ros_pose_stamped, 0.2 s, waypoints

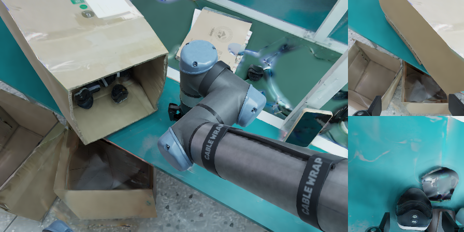R 439 -113 48, -1 -6 -100, -20 -98 6, 70. L 368 361 419, 48 2 -88, 0 -100 -2, 88. Camera 97 -16 756, 47 -5 -88, -6 -100 3
right_pose: {position: {x: 0.4385, y: -0.1133, z: 0.0481}, orientation: {x: 0.995, y: -0.100, z: -0.003, w: 0.030}}
right_gripper: {position: 0.0697}
left_pose: {position: {x: 0.3677, y: 0.3609, z: 0.4192}, orientation: {x: -0.969, y: 0.004, z: -0.246, w: 0.010}}
left_gripper: {position: 0.0876}

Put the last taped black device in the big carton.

right_pose: {position: {x: 0.4384, y: -0.1133, z: 0.0340}, orientation: {x: 0.994, y: -0.100, z: 0.000, w: 0.033}}
right_gripper: {position: 0.0700}
